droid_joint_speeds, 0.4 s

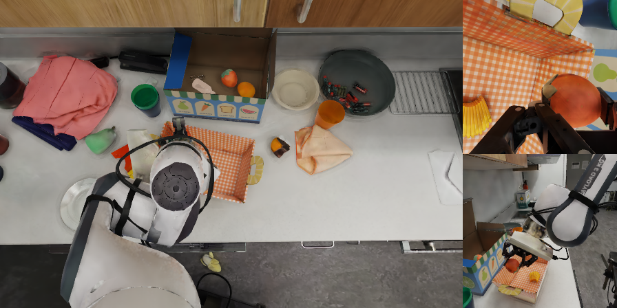R joints -15 22 33 -133 13 184 66, 623 195 126, 48 30 -83, 78 29 55, 51. Camera 416 -4 795, 29 9 -95, 30 -96 1

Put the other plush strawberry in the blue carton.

[0.30, -0.11, -0.33, 0.20, 0.13, -0.15, 0.65, 0.88]
